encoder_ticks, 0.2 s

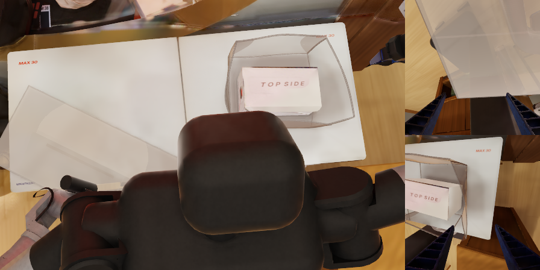R joints -46 -95 44 -73 -117 80 -104, 344 -467 260, 11 29 -95, 8 -96 -28, 67. L joints 35 61 -21 -127 59 57 13, 0 227 27, -17 -37 -91, 85 -53 6, 102. Camera 40 23 1239, 16 -1 -99, -9 -100 0
1523,969,2553,1216,717,2962,870,67,2446,2743,1812,601,2725,2699,2196,102

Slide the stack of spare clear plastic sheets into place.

1523,969,2553,1216,717,2962,870,68,2436,2733,1803,619,2727,2695,2209,101
